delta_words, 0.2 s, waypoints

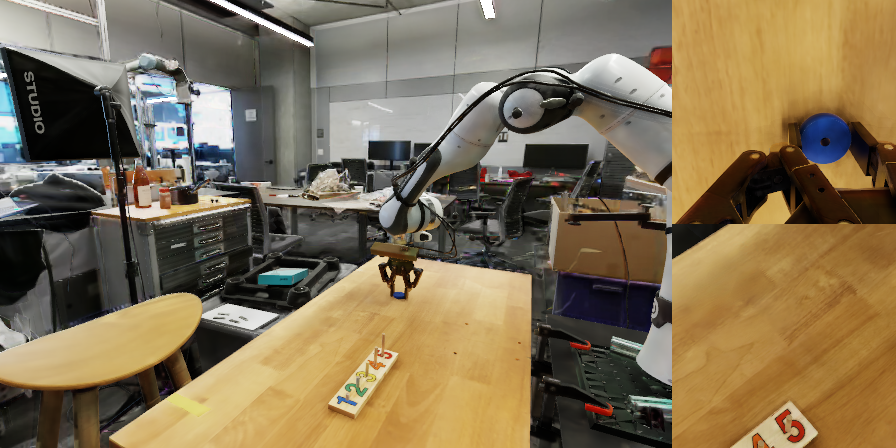R 199 440 1052, 0 100 0, -87 0 49, 38. Camera 453, 0 20 98, 100 0 0

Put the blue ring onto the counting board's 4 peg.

R up 20 tipaway 0 close 37
